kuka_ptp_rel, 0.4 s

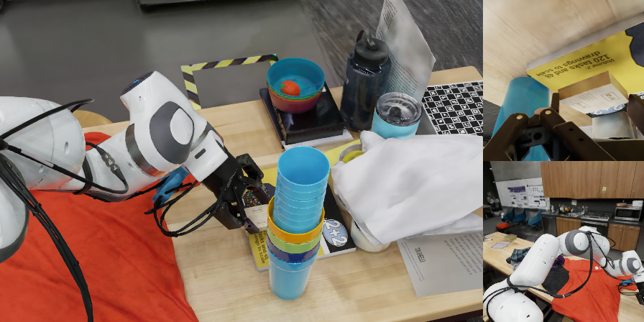R joints -6 53 -36 -89 -16 131 107, 497 493 65, 51 -39 -77, 60 80 -1, 69. Camera 284 -121 983, 18 62 -76, 96 -28 0

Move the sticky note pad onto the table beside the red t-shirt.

PTP_REL {A1 6.05, A2 -3.86, A3 -1.30, A4 -7.85, A5 -1.37, A6 1.21, A7 4.26}
GRIP(29.5)
